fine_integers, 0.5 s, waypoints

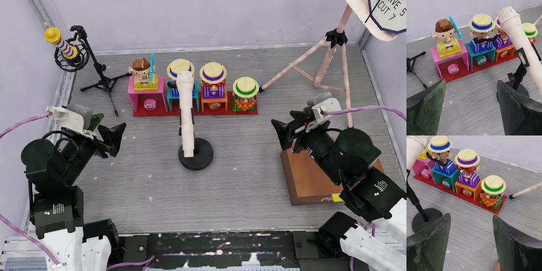R 234 -159 310, 88 47 -7, 47 -88 0, 49. L 234 249 323, 91 -41 -5, -41 -91 -1, 59. Camera -167 13 957, 49 3 -87, -2 -100 -4
23374,-15936,31005,-20237,-5026,-18843,4925,23409,24892,32339,20437,-4486,19516,5877

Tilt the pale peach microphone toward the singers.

23342,-15830,30694,-20267,-5112,-18755,4994,23409,24898,32343,20437,-4488,19518,5961
